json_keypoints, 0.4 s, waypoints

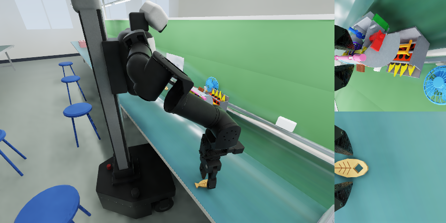R 206 -570 14, 1 0 -100, -5 -100 0, 47. L 328 159 214, 73 -59 -35, 47 6 88, 23. Camera -78 -940 647, 23 83 -51, 96 -27 0
{"right": {"points": [205.0, -569.9, 134.0, 207.6, -537.1, 13.8, 204.2, -603.9, 14.1]}, "left": {"points": [241.4, 230.2, 255.5, 338.6, 160.3, 232.6, 318.3, 157.6, 194.9]}}

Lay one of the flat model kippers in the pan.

{"right": {"points": [203.4, -569.1, 130.9, 204.7, -548.7, 10.8, 202.5, -590.2, 10.9]}, "left": {"points": [241.2, 229.9, 255.5, 338.3, 160.1, 232.3, 318.4, 157.5, 195.1]}}
